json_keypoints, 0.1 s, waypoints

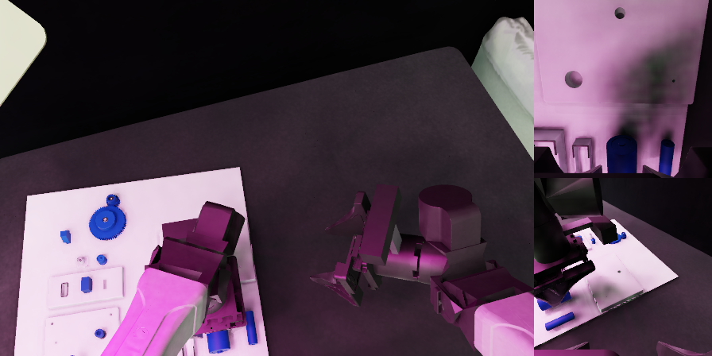R 335 -159 108, 56 72 -42, 79 -61 0, 73. L 296 25 37, 10 -3 -99, -14 -99 1, 44. Camera 158 -2 769, 44 -15 -89, -32 -95 1
{"right": {"points": [268.2, -245.0, 157.8, 298.0, -130.2, 107.7, 371.9, -187.2, 108.2]}, "left": {"points": [284.1, 28.3, 156.8, 291.3, -6.4, 37.7, 300.1, 57.0, 37.0]}}

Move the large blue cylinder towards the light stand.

{"right": {"points": [267.0, -244.1, 157.6, 297.2, -129.2, 107.6, 371.3, -186.9, 107.9]}, "left": {"points": [283.6, 28.9, 156.9, 294.5, 15.9, 37.6, 297.2, 35.7, 37.4]}}
